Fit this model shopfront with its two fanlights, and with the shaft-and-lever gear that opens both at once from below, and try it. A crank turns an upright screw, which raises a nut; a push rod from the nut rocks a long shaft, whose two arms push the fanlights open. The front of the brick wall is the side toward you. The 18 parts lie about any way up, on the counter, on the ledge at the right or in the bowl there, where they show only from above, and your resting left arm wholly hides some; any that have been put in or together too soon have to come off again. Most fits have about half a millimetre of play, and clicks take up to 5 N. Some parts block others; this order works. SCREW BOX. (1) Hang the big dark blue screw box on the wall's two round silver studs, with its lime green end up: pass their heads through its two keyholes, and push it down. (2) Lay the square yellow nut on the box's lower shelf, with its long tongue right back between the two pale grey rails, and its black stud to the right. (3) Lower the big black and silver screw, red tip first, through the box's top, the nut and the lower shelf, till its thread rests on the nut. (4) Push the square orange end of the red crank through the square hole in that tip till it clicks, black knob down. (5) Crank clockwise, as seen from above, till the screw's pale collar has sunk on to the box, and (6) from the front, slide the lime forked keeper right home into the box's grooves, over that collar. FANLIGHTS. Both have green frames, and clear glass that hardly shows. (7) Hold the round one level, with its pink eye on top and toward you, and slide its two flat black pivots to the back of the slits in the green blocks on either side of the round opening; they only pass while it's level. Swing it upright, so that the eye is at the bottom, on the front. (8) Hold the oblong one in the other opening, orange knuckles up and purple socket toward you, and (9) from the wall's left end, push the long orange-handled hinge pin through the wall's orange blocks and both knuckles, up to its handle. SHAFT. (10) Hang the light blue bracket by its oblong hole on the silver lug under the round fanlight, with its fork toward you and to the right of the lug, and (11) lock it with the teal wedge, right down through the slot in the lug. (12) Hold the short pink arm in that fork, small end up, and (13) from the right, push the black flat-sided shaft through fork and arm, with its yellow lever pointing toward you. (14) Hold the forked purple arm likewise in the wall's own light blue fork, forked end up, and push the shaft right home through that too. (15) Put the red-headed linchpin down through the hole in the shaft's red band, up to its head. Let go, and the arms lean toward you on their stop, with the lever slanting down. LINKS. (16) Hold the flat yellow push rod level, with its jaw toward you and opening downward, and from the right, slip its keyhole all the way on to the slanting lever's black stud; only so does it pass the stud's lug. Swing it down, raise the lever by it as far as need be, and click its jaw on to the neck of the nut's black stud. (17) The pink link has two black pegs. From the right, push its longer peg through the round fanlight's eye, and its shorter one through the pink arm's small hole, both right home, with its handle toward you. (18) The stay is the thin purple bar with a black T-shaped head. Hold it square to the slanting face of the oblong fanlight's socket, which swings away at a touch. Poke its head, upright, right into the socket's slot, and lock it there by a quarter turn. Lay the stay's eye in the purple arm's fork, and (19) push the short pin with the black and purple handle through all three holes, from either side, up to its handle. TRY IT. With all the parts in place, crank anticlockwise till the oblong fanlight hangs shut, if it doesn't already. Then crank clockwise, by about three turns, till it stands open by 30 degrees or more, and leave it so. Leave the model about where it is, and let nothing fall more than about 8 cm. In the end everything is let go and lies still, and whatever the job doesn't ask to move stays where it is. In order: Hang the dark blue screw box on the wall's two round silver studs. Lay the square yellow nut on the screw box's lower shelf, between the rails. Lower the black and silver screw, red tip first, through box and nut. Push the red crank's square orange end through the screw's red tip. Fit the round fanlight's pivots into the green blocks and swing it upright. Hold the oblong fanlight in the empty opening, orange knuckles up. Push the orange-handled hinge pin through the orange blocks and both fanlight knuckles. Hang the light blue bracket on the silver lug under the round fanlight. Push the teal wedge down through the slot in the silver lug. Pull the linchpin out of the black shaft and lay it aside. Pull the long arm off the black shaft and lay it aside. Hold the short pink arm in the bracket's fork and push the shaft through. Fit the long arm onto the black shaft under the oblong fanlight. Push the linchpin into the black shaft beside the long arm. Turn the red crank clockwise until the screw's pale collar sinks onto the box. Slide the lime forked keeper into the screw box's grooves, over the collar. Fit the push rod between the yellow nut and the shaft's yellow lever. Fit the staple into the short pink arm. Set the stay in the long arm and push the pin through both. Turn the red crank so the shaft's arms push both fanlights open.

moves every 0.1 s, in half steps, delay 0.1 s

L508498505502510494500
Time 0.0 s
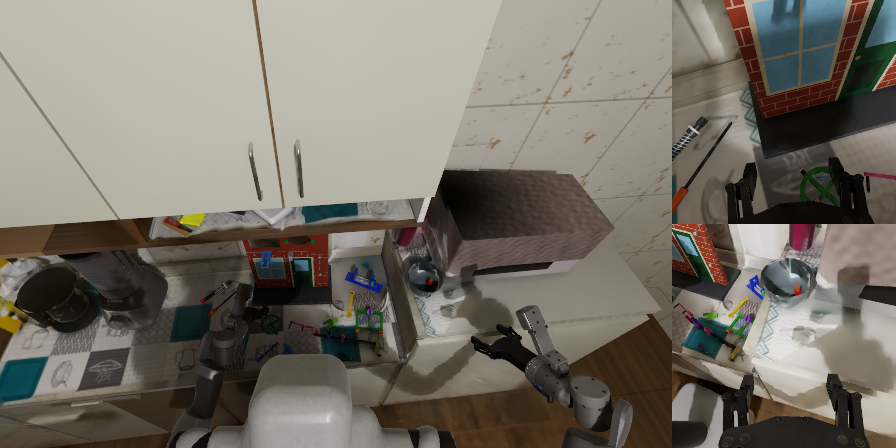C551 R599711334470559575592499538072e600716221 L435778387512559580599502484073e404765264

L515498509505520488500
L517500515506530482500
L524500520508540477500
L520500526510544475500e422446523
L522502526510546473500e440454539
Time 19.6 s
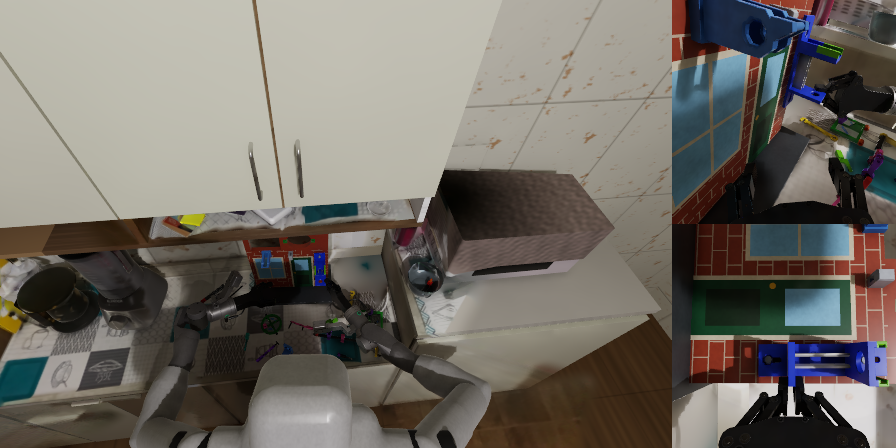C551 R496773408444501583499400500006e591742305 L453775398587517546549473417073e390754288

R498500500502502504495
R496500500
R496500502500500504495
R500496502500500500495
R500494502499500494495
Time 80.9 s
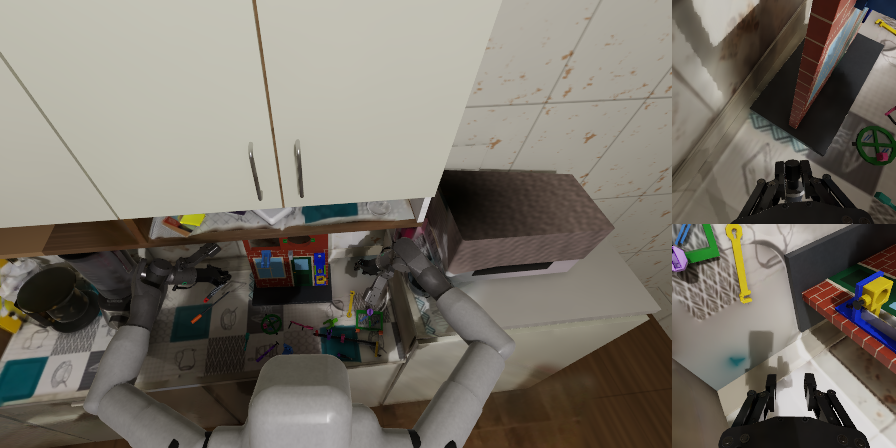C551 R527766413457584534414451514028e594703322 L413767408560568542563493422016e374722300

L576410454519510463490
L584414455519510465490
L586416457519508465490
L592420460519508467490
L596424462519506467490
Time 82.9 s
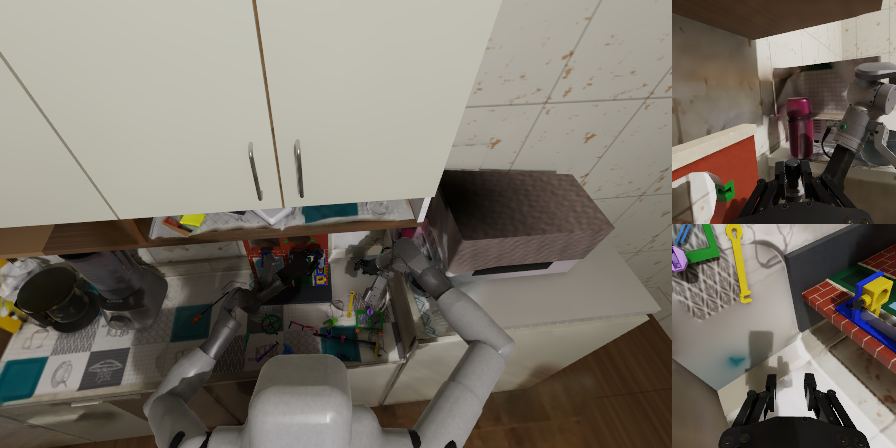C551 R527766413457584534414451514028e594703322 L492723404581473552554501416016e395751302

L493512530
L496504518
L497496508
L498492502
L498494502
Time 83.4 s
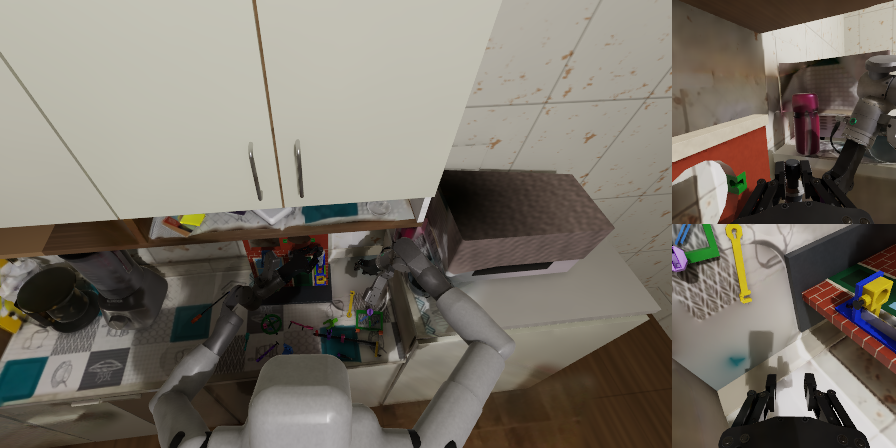C551 R527766413457584534414451514028e594703322 L492725408581473552554500416016e397751304

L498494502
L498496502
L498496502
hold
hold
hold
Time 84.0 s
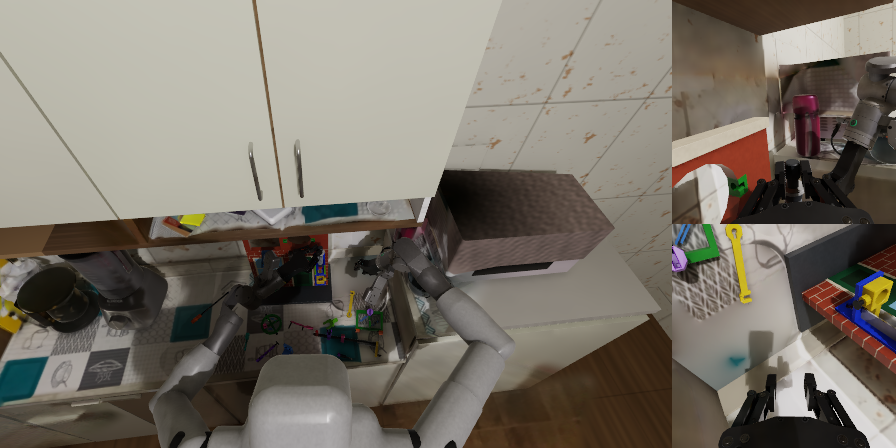C551 R527766413457584534414451514028e594703322 L492725408581473552554501416016e398751304

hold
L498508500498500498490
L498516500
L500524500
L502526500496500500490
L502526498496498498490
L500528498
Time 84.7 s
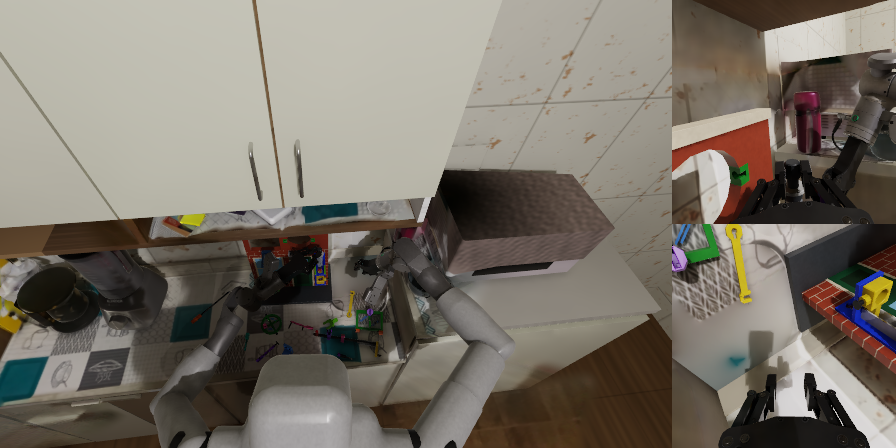C551 R527766413457584534414451514028e594703322 L491728409580472553555499417016e398752303

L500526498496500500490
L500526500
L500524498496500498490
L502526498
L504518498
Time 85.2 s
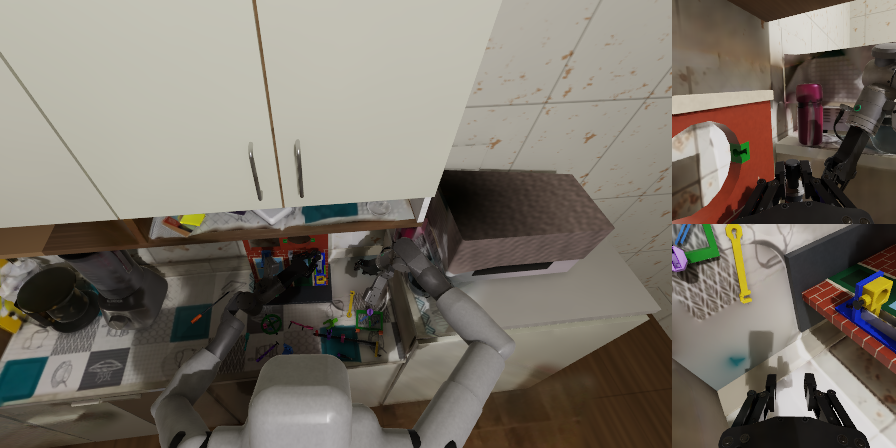C551 R527766413457584534414451514028e594703322 L490734409579472554556497417016e399754301

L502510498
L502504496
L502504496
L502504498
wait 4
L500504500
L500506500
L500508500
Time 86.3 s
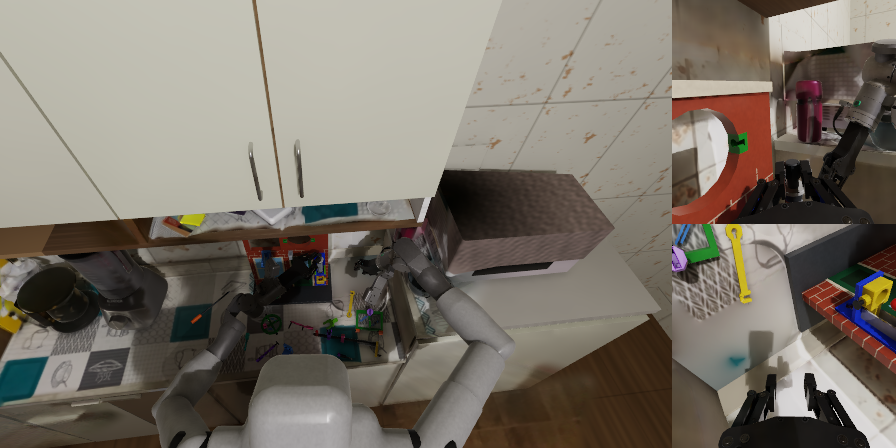C551 R527766413457584534414451514028e594703322 L491736409579473554556496417016e399754301

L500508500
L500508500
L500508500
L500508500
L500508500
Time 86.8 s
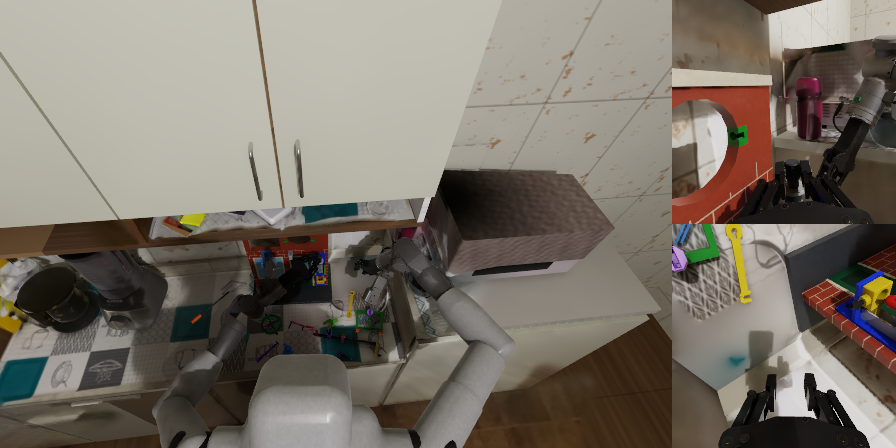C551 R527766413457584534414451514028e594703322 L491737408579473554556496417016e399754301

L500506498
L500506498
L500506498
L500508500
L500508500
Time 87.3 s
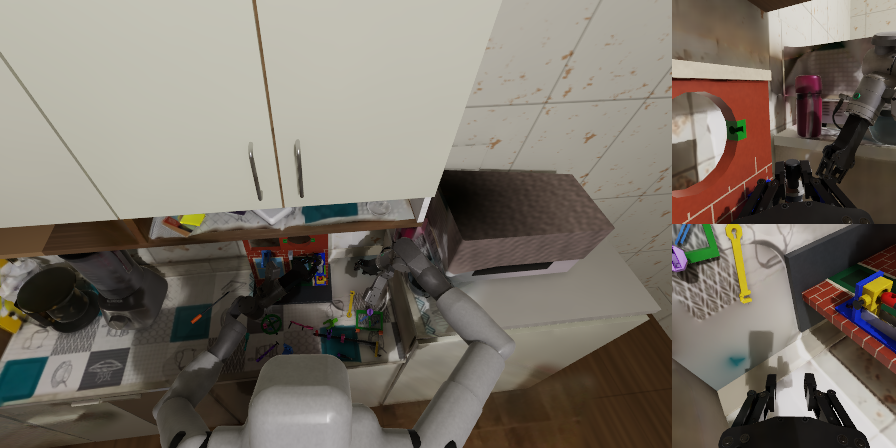C551 R527766413457584534414451514028e594703322 L491739408579473554556496417016e400755300

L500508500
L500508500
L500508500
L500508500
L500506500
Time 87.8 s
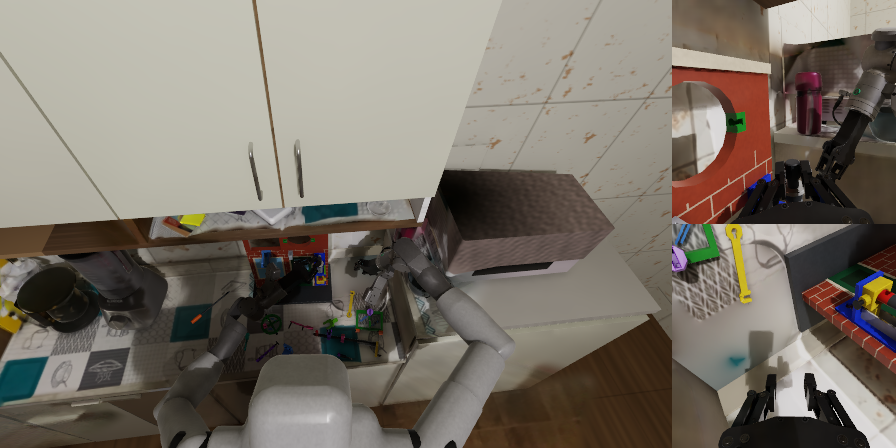C551 R527766413457584534414451514028e594703322 L491741408579473554556496417016e400755300

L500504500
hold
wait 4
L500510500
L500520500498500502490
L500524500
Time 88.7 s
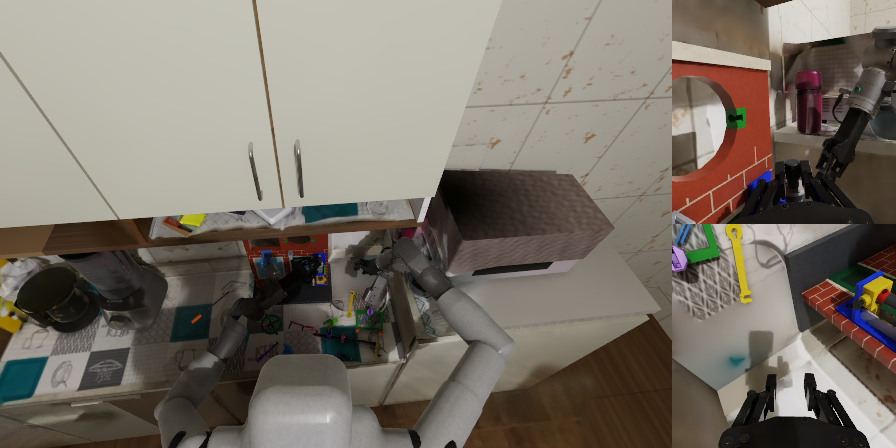C551 R527766413457584534414451514028e594703322 L491743408579473554556496417016e401756300

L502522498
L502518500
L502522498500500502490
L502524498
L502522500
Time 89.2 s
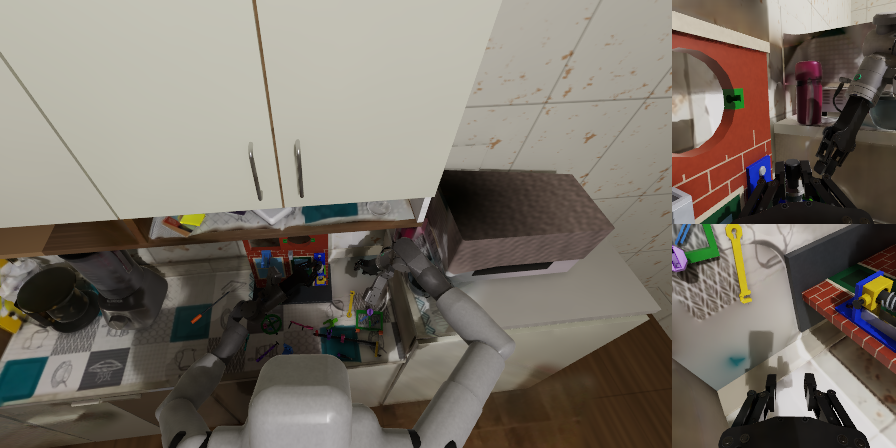C551 R527766413457584534414451514028e594703322 L491747408580474555556497417016e401756300

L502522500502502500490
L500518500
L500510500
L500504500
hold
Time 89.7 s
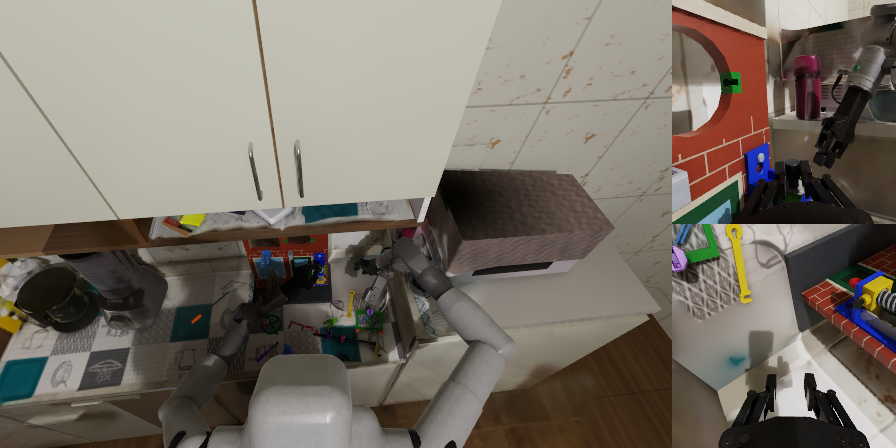C551 R527766413457584534414451514028e594703322 L491751408580473554555498417016e403757300

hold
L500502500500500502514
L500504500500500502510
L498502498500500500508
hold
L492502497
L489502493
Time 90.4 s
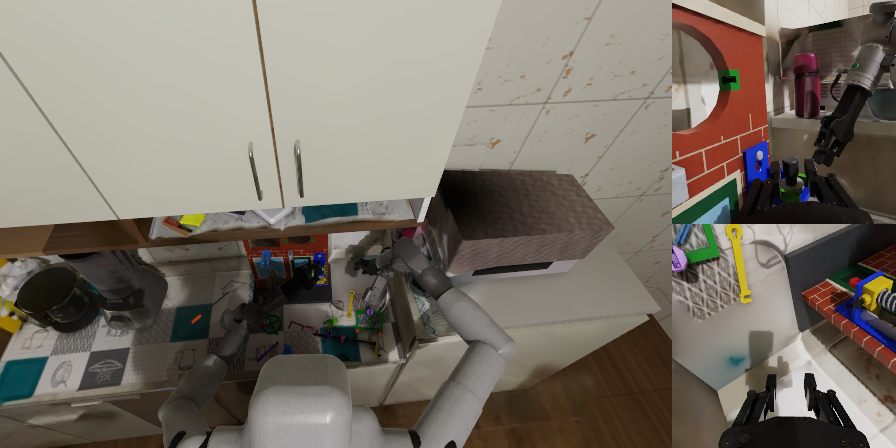C551 R527766413457584534414451514028e594703322 L491751408580473554555498417025e402757299

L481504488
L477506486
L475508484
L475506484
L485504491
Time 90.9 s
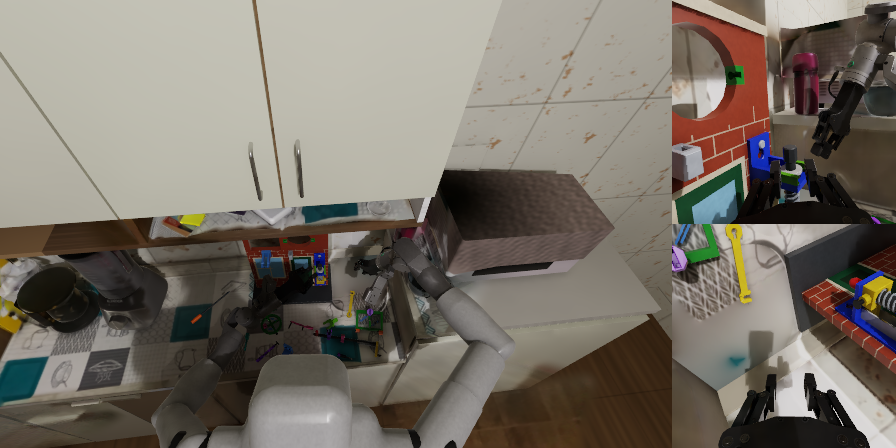C551 R527766413457584534414451514028e594703322 L485753404580473554555498417025e399757297

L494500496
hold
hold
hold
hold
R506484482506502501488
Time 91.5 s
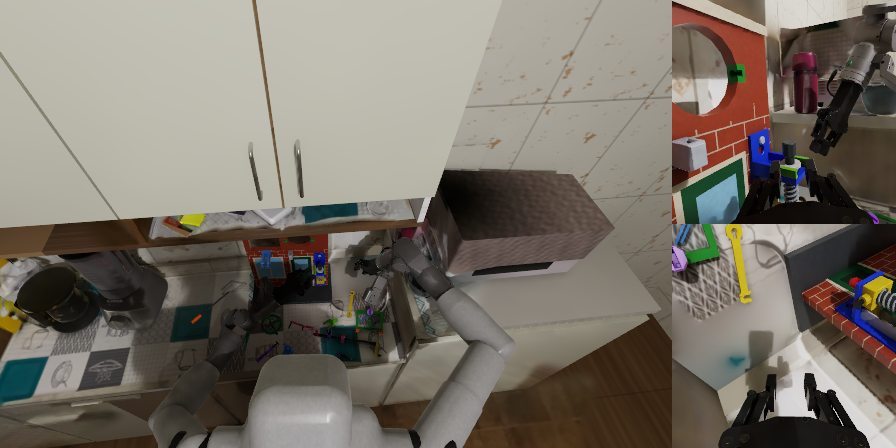C551 R527766413457584534414451514028e597702320 L485753404580473554555498417025e398756295

R511468465512504501488
R521442440518506498492
R529422422522506496500
R537404423523506492500
R546398430523508490500
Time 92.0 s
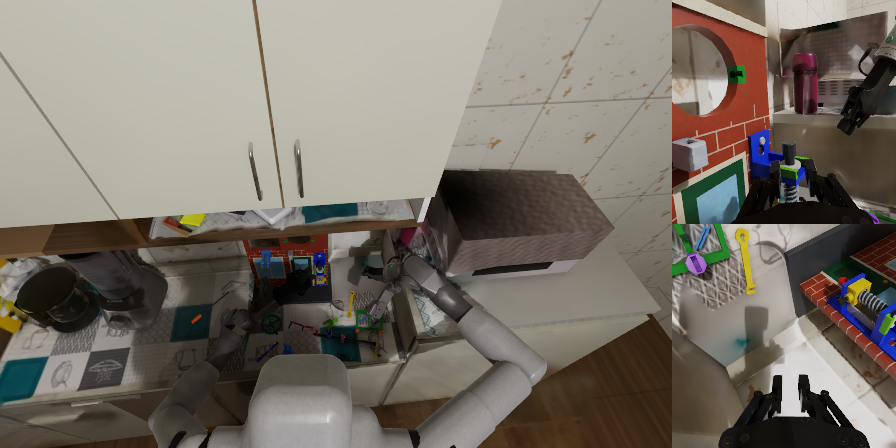C551 R534751398463579549413452512016e608699306 L485753404580473554555498417025e398756295

R559392447523508486500
R574396460520510480500
R590406480516512471500
R603420493515514463500
R613450497508518456500
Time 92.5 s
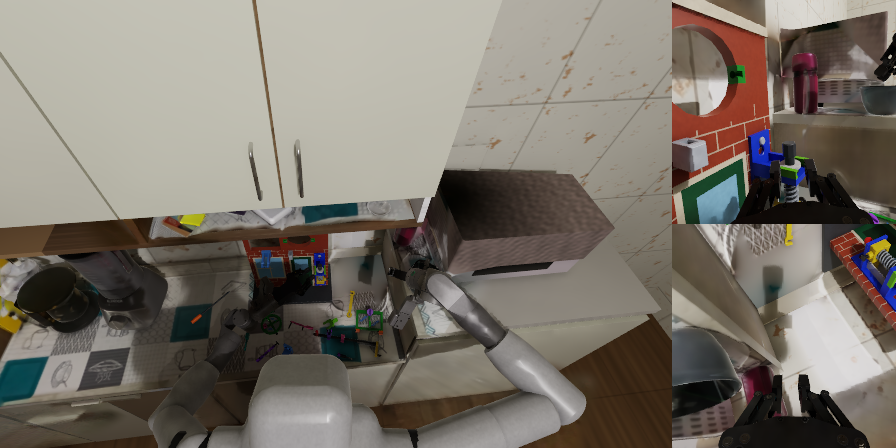C551 R553730390484576563406468514016e616694291 L485753404580473554555498417025e398756295

R613474497502518452500
R593496496498516458500
R573512492495514465500
R549516492494510475500
R533510495496506482500
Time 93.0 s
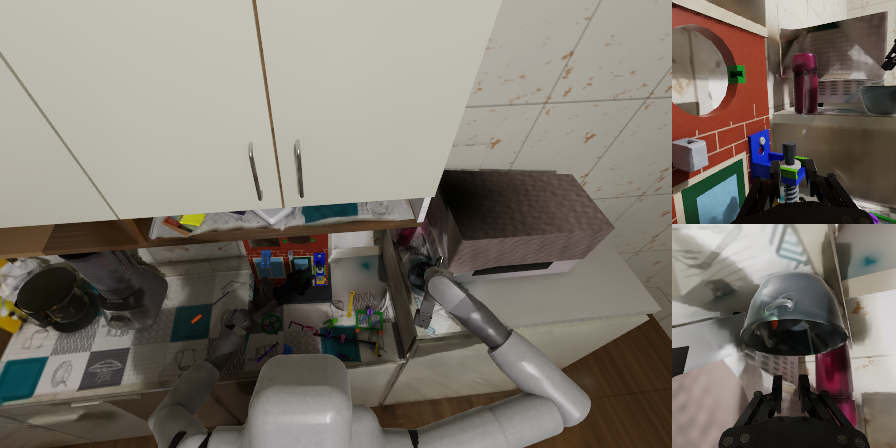C551 R579727388523576561405505529016e616691290 L485753404580473554555498417025e398756295

R516502499499504490500
R504498500
hold
hold
hold
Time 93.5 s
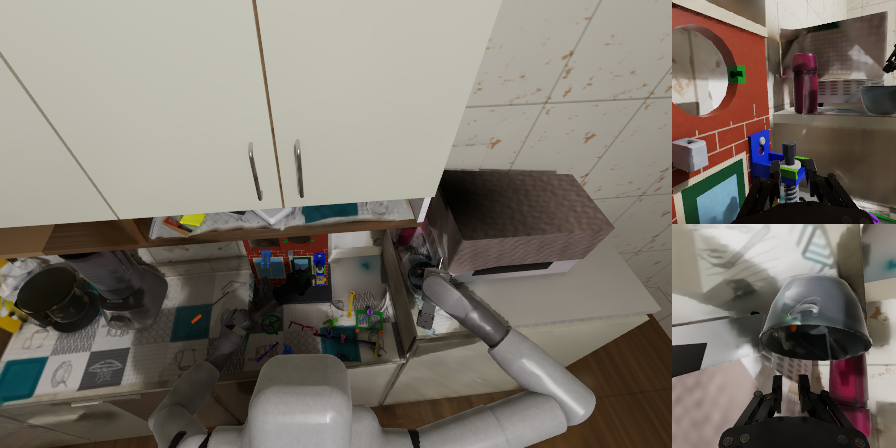C551 R581727387528575561405510531016e615686291 L485753404580473554555498417025e398756295

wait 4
R501516506496506500500
R501534510492512499500
R505542512492516497500
R511544513492516497500
R511542511492512497500
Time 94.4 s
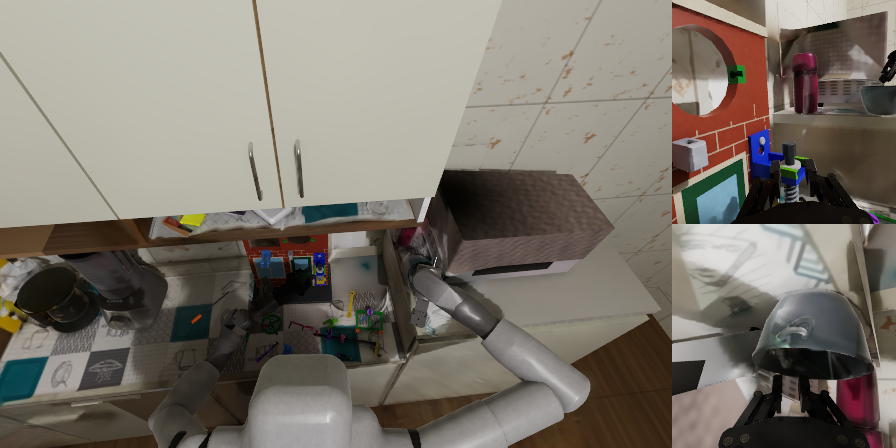C551 R581735390534578553409512540016e612682295 L485753404580473554555498417025e398756295

R509538509492512497500e480474526
R504524504494506498500e487476517
R504502504
hold
hold
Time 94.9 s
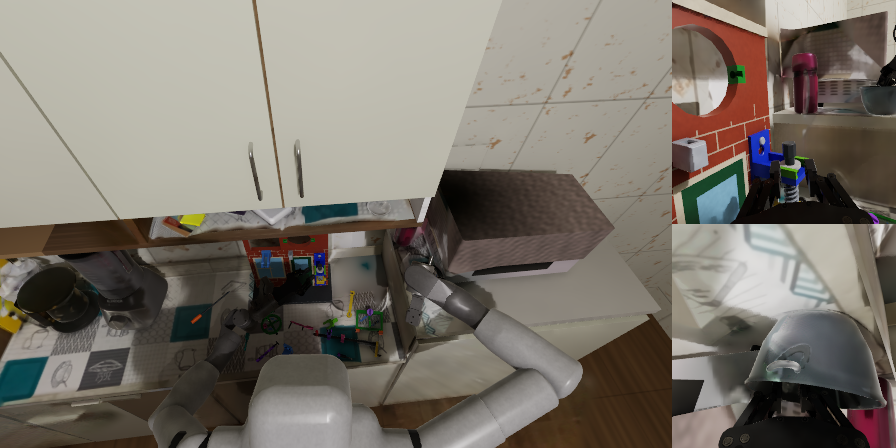C551 R582740391537579549411515544016e609679300 L485753404580473554555498417025e398756295

hold
R504510502500504500500
R506520504498508500500
R504522502496506500500
R500516500e485472509
R500516500498504500500e483464507
R508508503
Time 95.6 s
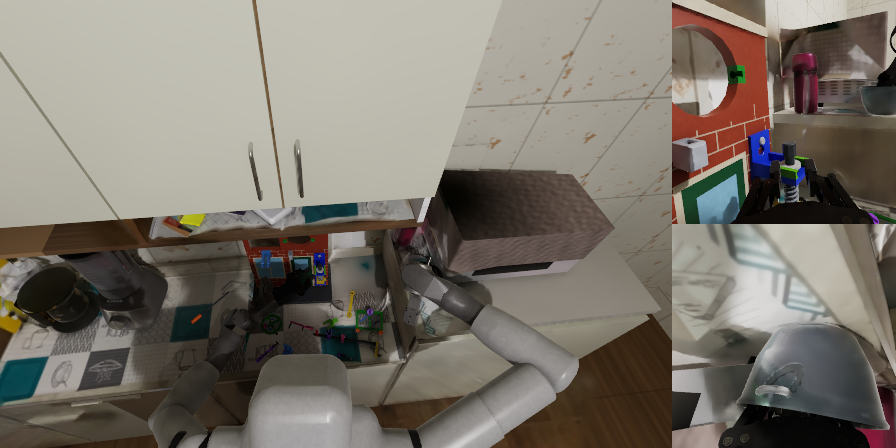C551 R583745392539580546413516547016e608677302 L485753404580473554555498417025e398756295

R504506502498502500494
R502502500498500500494
hold
hold
hold
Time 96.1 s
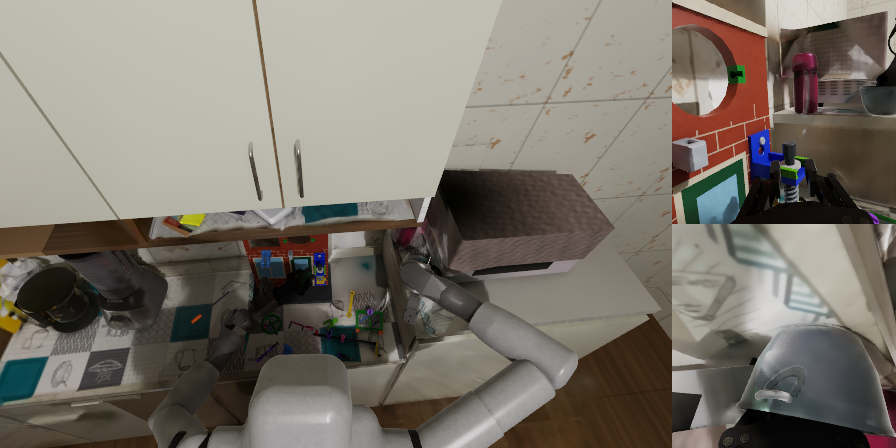C551 R583745392540580545414516548010e606674303 L485753404580473554555498417025e398756295

hold
R500504500500500500490
R502504502500500500490
R502504500500500500495e494486501
R500504500500500500495e494486499
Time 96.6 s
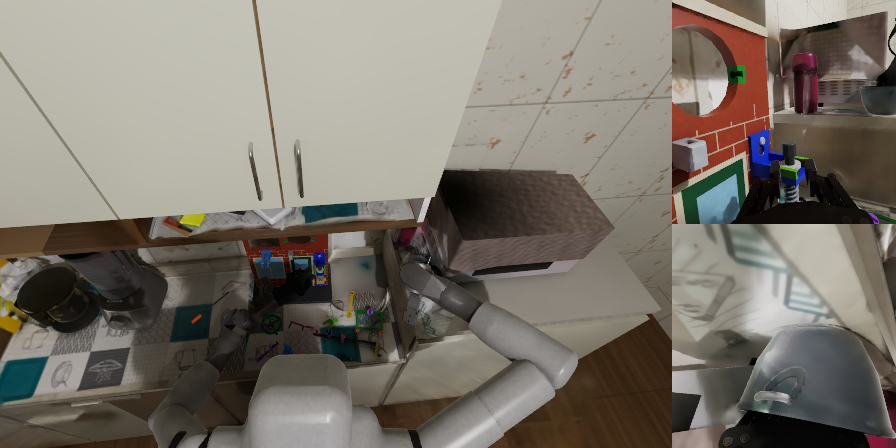C551 R583745392540580545413516548006e606674303 L485753404580473554555498417025e398756295

R500502500500500500495
hold
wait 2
R498488496502498500495
R497472492502494500495
R495458492506490501495
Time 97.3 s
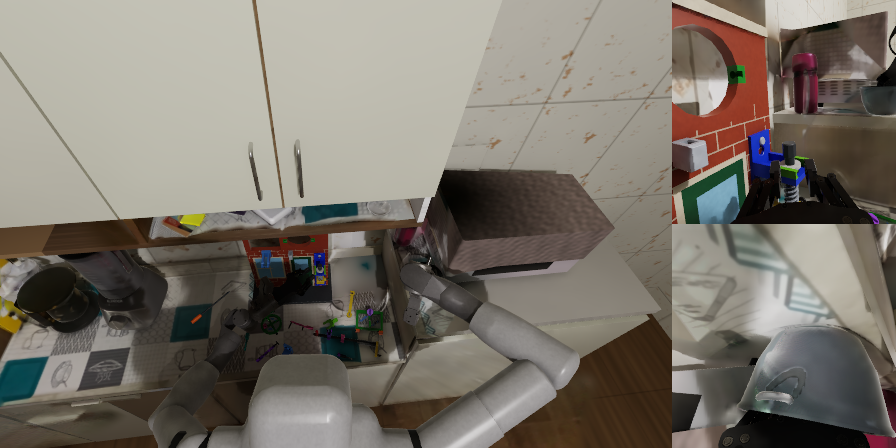C551 R583744391539580546413516546006e607673300 L485753404580473554555498417025e398756295

R491450493508488503495
R491450493510488503495e515492463
R491448493510486503495e515494461
R493450491510486501495
R493450491512486501495
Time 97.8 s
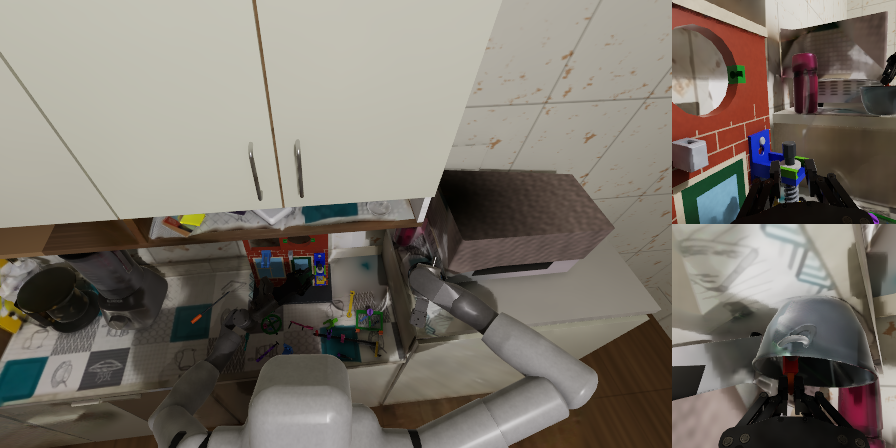C551 R581734389532578554408512537006e610673293 L485753404580473554555498417025e398756295

R493456493510486501495
R492460495510488503495
R494474498506494502495
R498486500
R500492502
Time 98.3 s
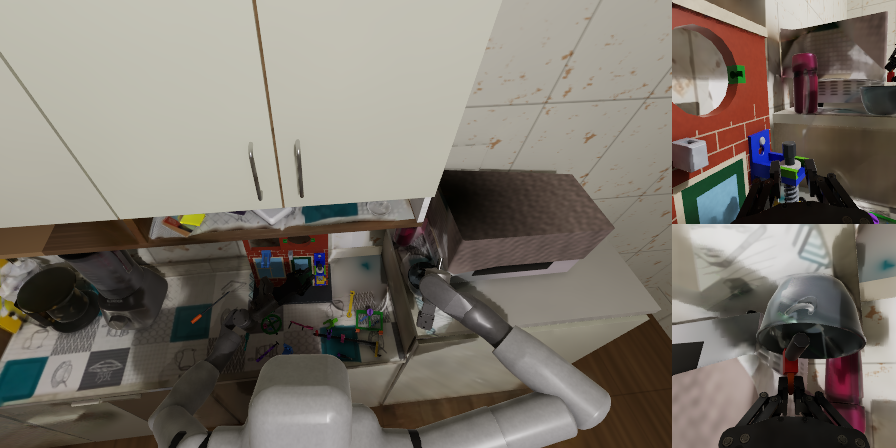C551 R580727387526575561405509529006e614676286 L485753404580473554555498417025e398756295

R500494502
R500494502
R500494502
R500494502
hold
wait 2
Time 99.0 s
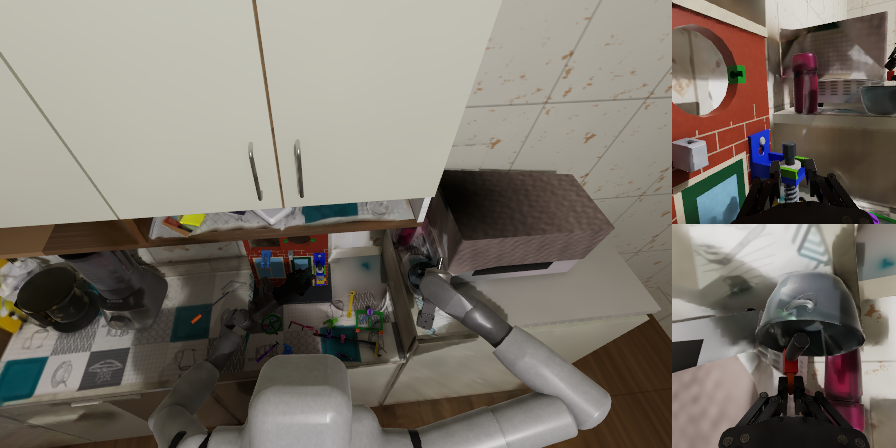C551 R580726387526574562405509529006e614675286 L485753404580473554555498417025e397756295

hold
R489496489 L493506491490502497540
R478492478 L485512483482504494540
R465492483503496510495 L475516462473508490534
R463494491504496518495 L467516443463510485515
R446500501507496537495 L458508424462512479506
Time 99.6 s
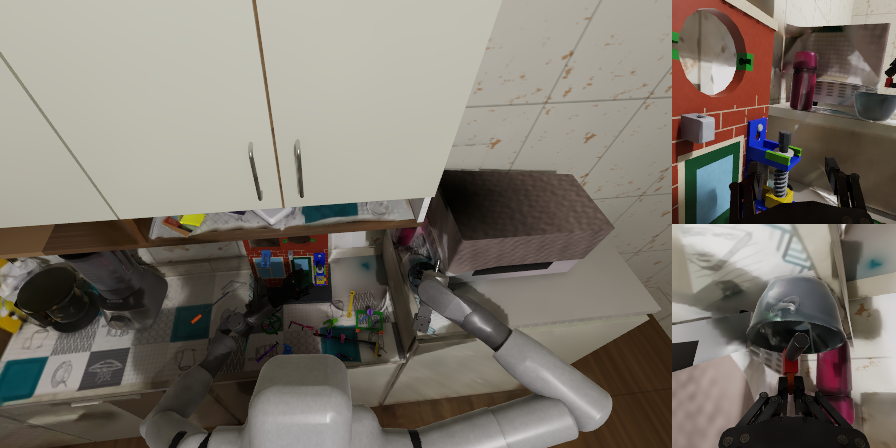C551 R574725384521575563404502529006e614676285 L479756397580478555550476417070e392754288

R423502512508494549495 L455498414462514475500
R406508514506494553495 L451488414464516469500
R394510515503496554495 L449474415469516465500
R385514512497496554495 L459468440477512468500
R377516512496494552495 L471462463483512468500e493494467
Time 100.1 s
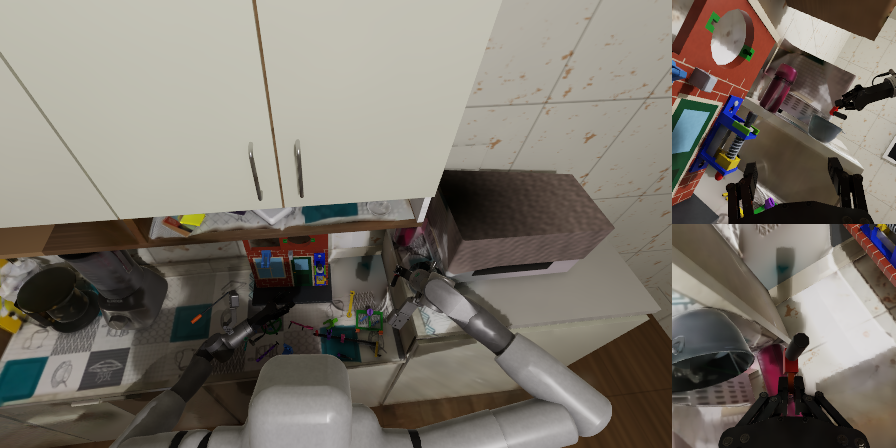C551 R548725388480572567414454523006e615679286 L467750378580470552527440425071e382749274

R373518511494494552495 L491464491488508475500e509512489
R373520507490494551495 L505470510494504481500
R373524505488494551495 L517478515497502490500
R373526503486494551495 L521486516
R382534498480492548495 L513492509
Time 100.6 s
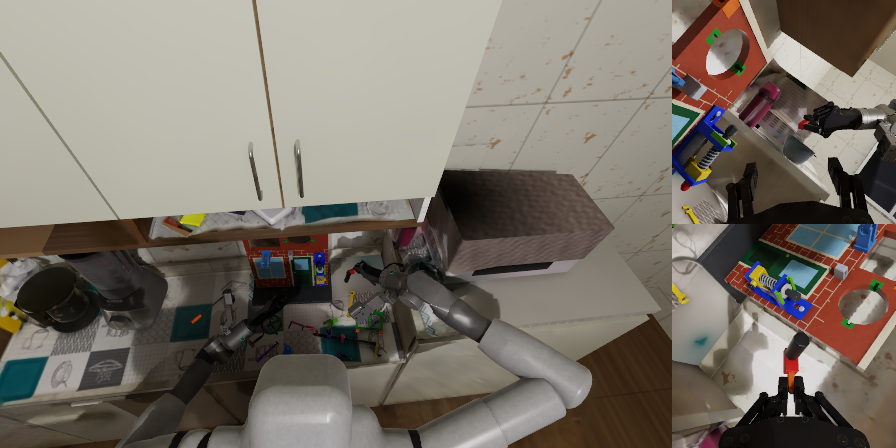C551 R513728391444557560445420524006e610679298 L468744379577462552515432428071e383750273

R388538497478492548495e472536566 L506496501
R398546495474492548495e473548562
R407554490470492546495
R430556494473494538495
R448556494475494532495
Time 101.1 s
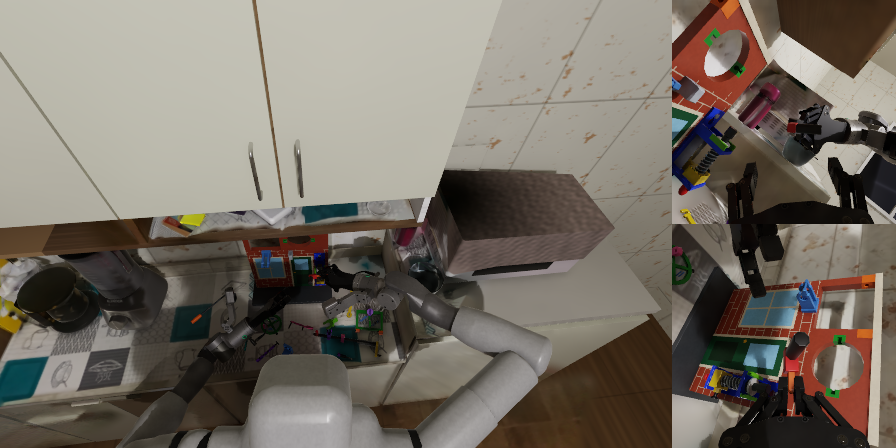C551 R489735390421540545476411538006e604686312 L468743379577462551515432428071e383751273

R468548497480496522495
R480538498485496513495
R492520499493498507495
R498508500
hold
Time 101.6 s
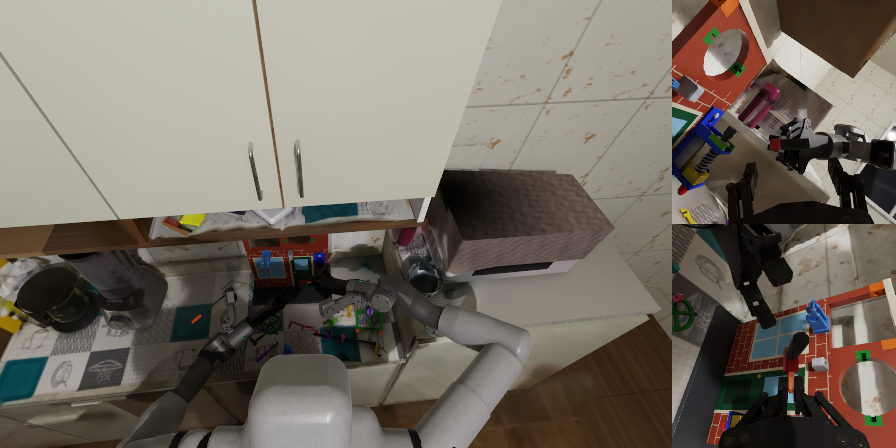C551 R483744389414533538488413549006e599692318 L469743379577462551515432428071e384751273

hold
hold
L511494507
L521488514
L525484518502500498500
L523486518
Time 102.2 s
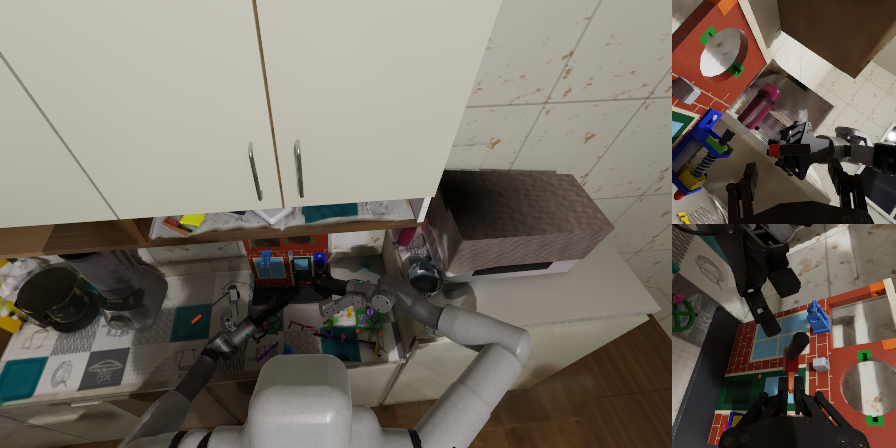C551 R483744389413533538489413549006e599693318 L471742380577462551514433428071e385752275

L523488518502498500500
L523488518
L517490513502500498485
L509494509502500498485
L501500506500500500460
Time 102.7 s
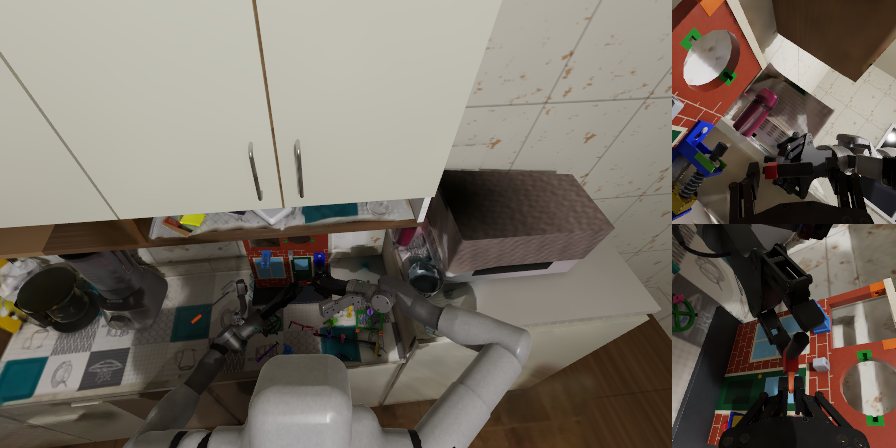C551 R483744389413533538489413549006e599693318 L477739384576460551514434426063e388755279

L500502504500500500460
L500498500500500500460
L500498500500500500460
L500498498500500500460
hold
